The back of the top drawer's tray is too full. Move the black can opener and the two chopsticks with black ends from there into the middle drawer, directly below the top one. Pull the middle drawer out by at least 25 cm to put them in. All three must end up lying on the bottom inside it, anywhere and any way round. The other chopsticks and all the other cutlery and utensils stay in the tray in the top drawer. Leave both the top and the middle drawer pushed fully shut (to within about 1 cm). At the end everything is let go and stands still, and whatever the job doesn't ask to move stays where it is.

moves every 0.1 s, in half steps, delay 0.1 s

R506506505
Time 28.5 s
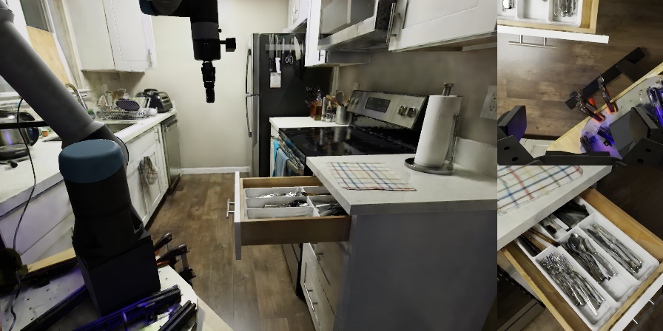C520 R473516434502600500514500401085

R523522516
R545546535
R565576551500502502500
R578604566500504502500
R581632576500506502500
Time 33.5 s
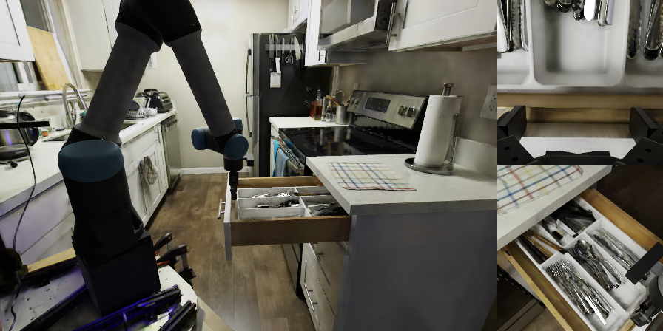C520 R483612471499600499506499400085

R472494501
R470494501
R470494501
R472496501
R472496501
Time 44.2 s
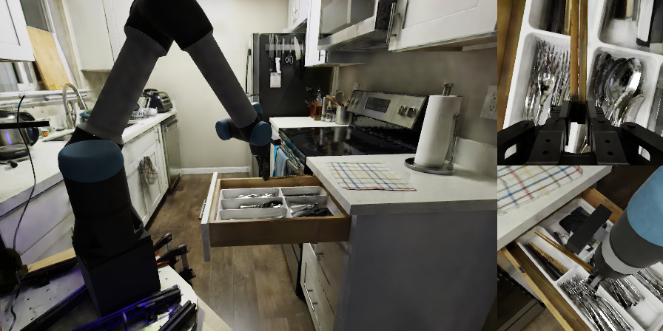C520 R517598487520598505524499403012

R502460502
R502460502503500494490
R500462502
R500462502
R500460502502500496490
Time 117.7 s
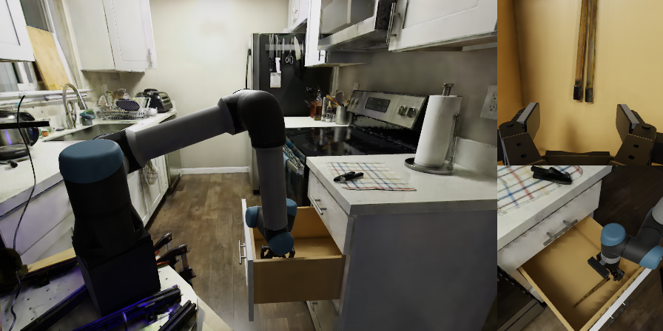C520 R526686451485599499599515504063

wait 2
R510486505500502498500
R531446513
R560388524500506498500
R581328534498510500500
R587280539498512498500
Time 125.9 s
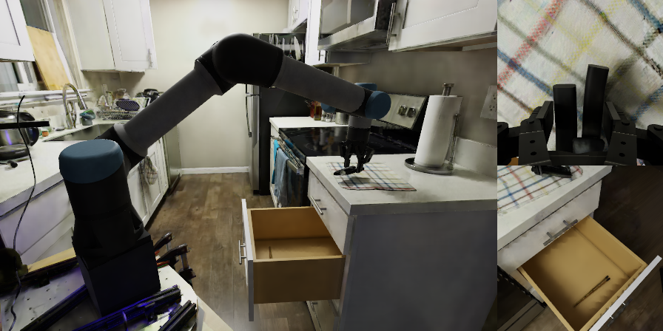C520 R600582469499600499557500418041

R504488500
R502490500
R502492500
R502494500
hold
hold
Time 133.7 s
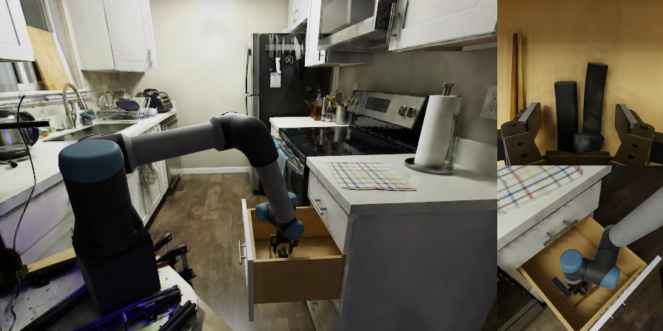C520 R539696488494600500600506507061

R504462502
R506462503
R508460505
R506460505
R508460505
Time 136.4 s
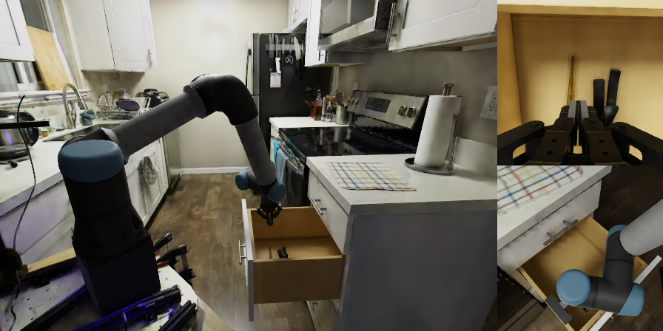C520 R520659500512599491599488507001

R303296543503502448499
R335332518508502457499
R391390503507502473499
R452452499503500488499
R488490501
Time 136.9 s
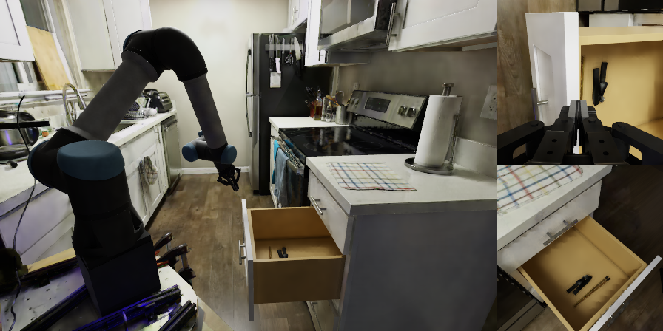C520 R484621508543590493590457506001

hold
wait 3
R502522500498500498499
R510576501499500492499
R518644498497500486499
R518698482498502482499
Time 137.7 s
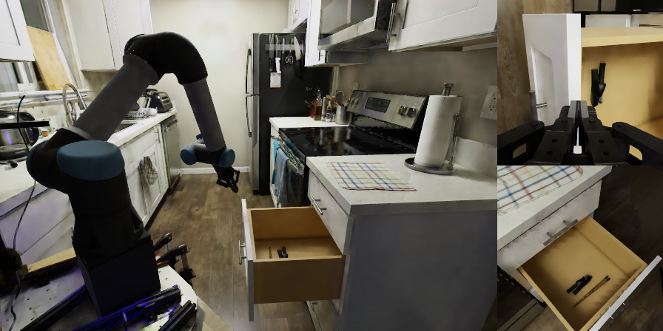C520 R485631508548587493588452506001

R508712463496502481499
R497690449496502483499
R492632457497500488499
R494564475499500494499
R497520492
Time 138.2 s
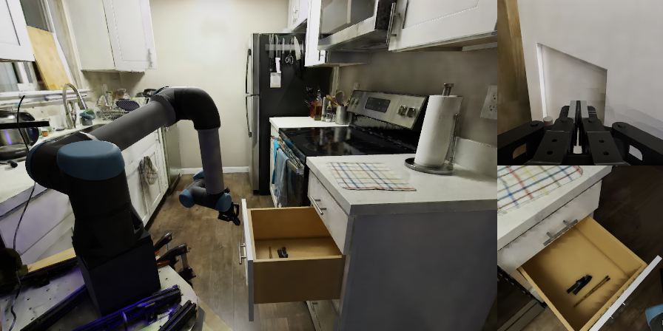C520 R486666501558581491582442506001

R498504498
R498504498
R498504498
R498504498
R498504498
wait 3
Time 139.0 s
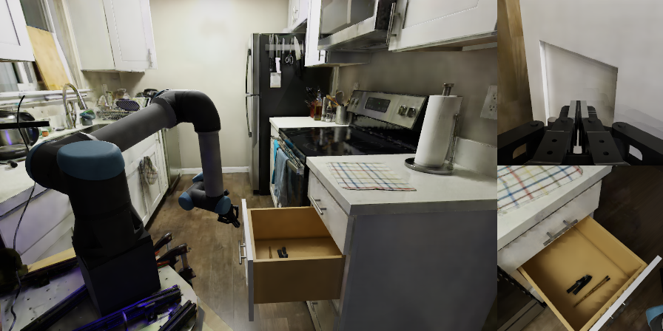C520 R486667500558581490582443506001

hold
R512500501
R524500502
R532500501
R526500501
R520500502
R516502502
R514502501
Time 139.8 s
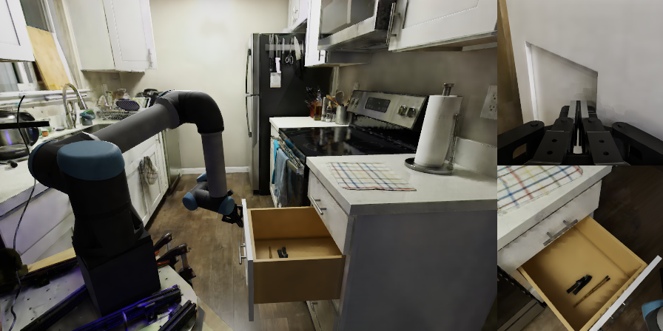C520 R491667501558581490581442506001

R518502500
R522500500
R528500501
R532500501500500498499
R536500502
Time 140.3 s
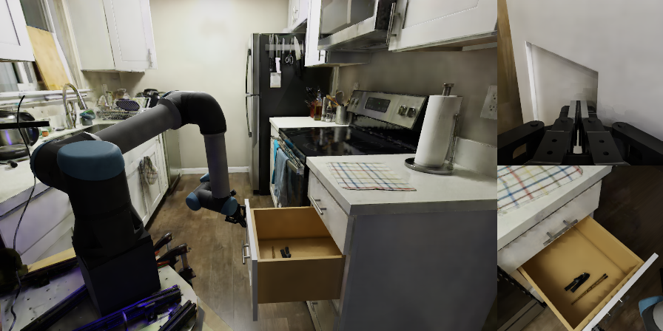C520 R495667501558581490581442506001

R538500502500500496499
R538500502
R536500502500500496499
R536500502
R534500501500500496499
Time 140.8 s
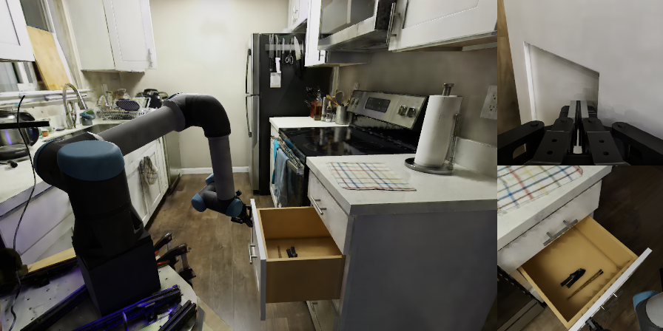C520 R502667502560580490580440506001

R536500502
R536500502500502496499
R538500502
R536500502500500496499
R536500502
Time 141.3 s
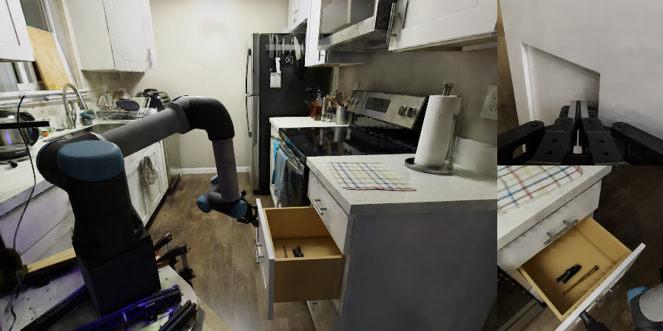C520 R510667502562578490579438506001

R536500502500500496499
R536500502
R534500501
R536500502500500496499
R536500500
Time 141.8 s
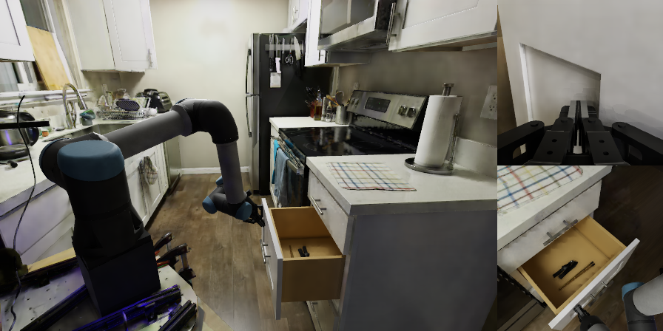C520 R517667503563577491577437506001

R538500500
R536500500500500498499
R538500502500500496499
R536500502
R534500501500502496499
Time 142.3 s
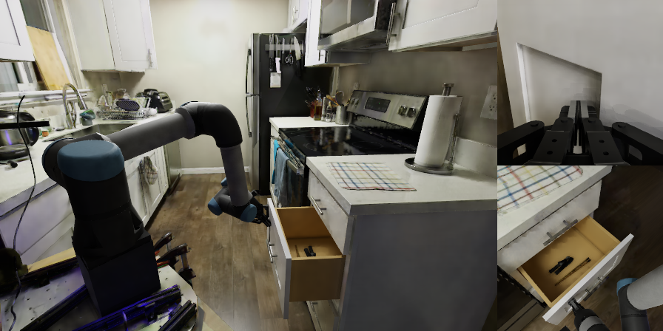C520 R525667503566575491575435506001

R534500501
R536500502500500496499
R538500500
R536500500500500496499
R536500500
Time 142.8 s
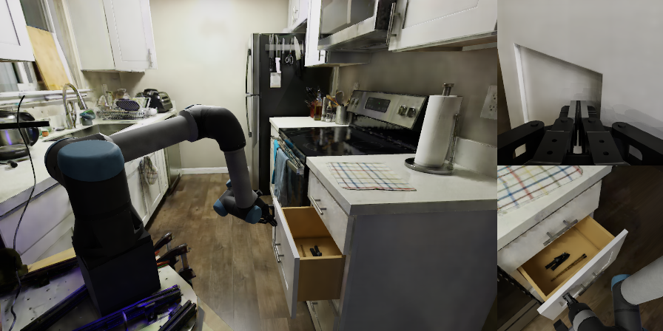C520 R532667504568573491574433506001

R536500502
R534500501500500498499
R534500501
R536500500500500496499
R538500500
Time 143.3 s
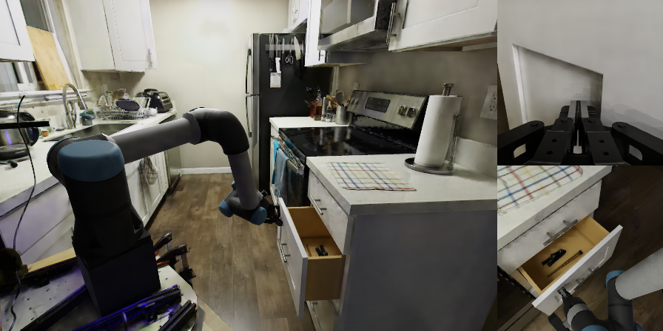C520 R539667504569572491572431506001

R538500500500500496499
R536500500
R536500500500500496499
R536500500
R534500499500500496499
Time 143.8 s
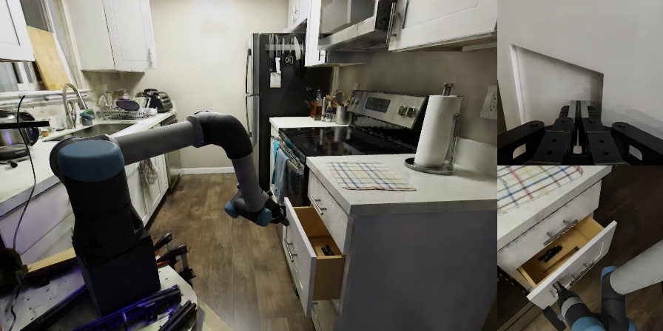C520 R546667505571570491571429506001

R534500499
R536500502500502496499
R538500500
R538500500500500496499
R536500500
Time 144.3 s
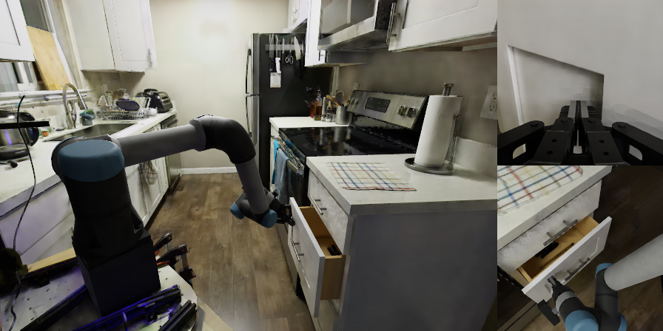C520 R554668506573568491569428505001

R536500500500500496499
R534500499
R534500499500500496499
R536500500
R538500500500500496499
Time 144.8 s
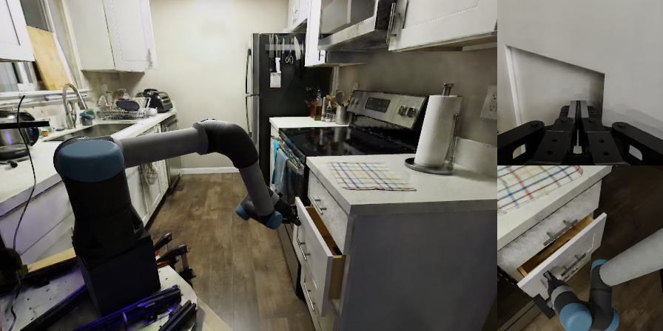C520 R561668506574566492567426505001

R536500500
R536500500500500496499
R536500500
R538500500500500496499
R534500499
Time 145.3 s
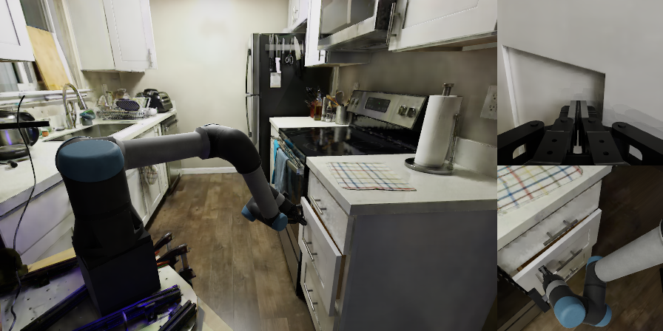C520 R569668507576564492565424505001

R526500501
R516500500
R512500499
R510500497
R508500497
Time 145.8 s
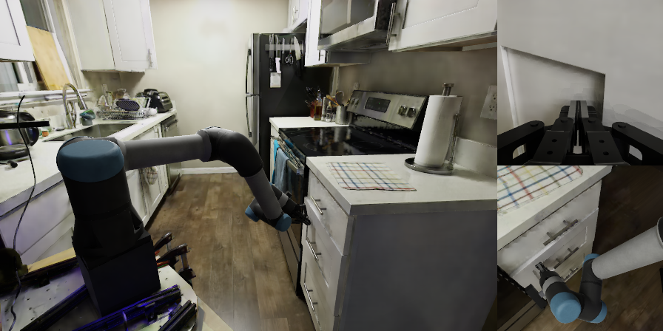C520 R573668507577564492564423505001

R506500497
R504500498
R504500498
R494492497
R486484497
R482478498
R482474500
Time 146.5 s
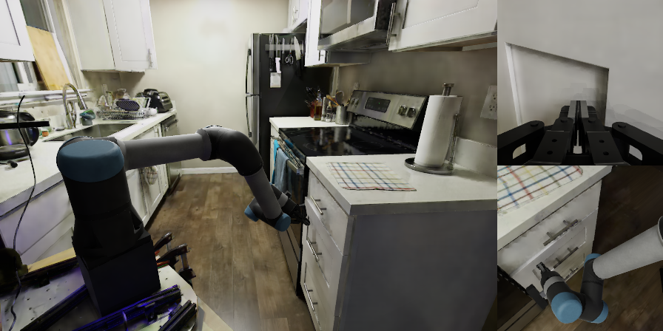C520 R571667506576564492565424506001

R482470502
R482468502
R483466504
R481466504
R481466504
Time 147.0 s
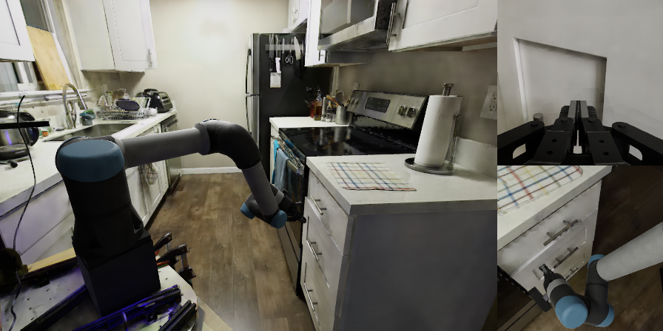C520 R566663505576564491565424506001

R485468505502500498540
R489468505502500498540
R489470505502500498540
R490468503500500498540
R490470503500500498540
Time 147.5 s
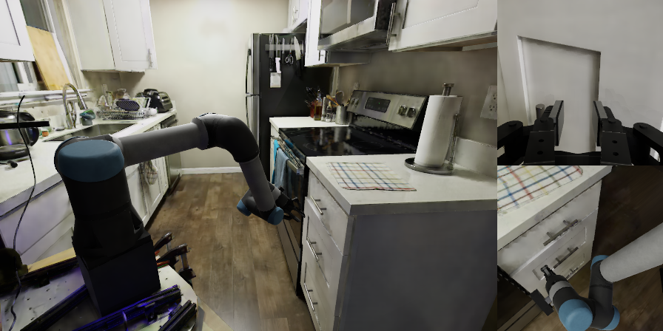C520 R562659505576564492565424505037

R489468505500500498540
R493476505502500498536
R499480506502500498524
R504486504502500498512
R504488504
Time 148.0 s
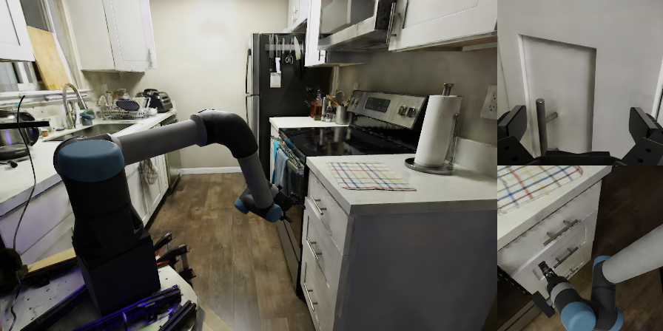C520 R560656505576564491564424505084

R504488504
R504488504
R502490504
R500496502
hold
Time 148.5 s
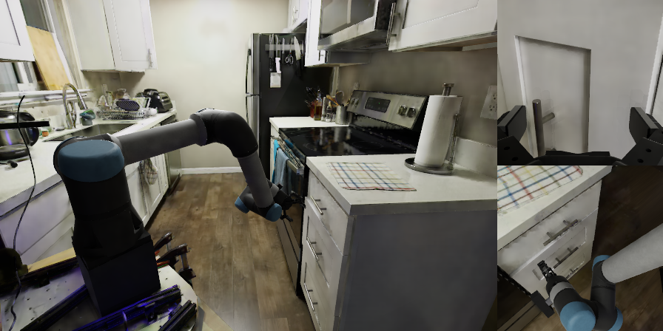C520 R561655506577563492564423505085

hold
hold
hold
hold
hold
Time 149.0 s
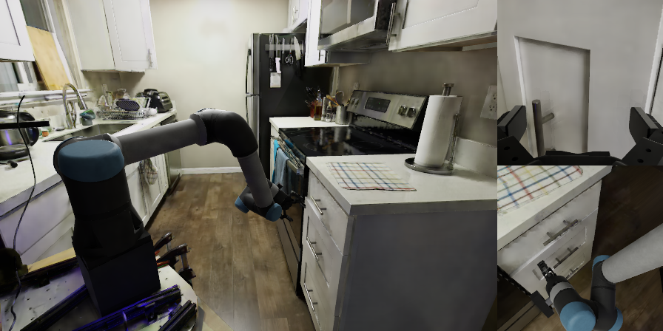C520 R561655506577563492564423505085

hold
hold
hold
hold
hold
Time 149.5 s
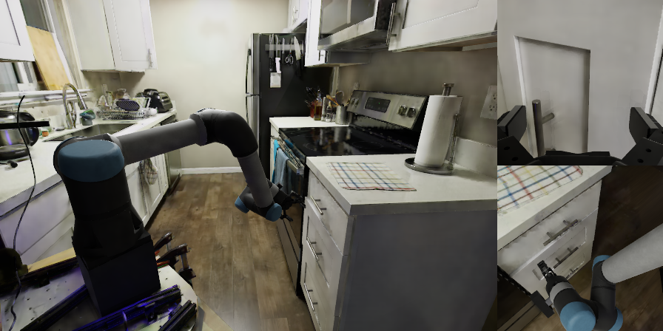C520 R561655506577563492564423505085

hold
hold
hold
hold
hold
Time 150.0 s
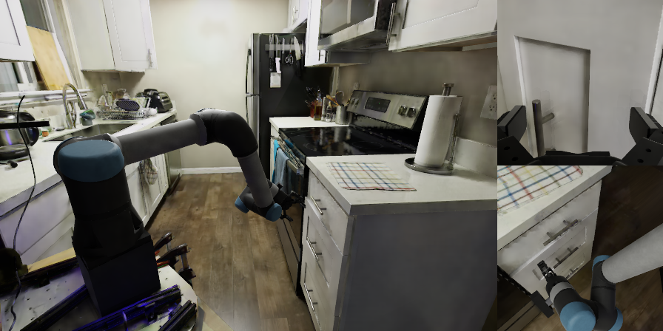C520 R561655506577563492564423505085

done
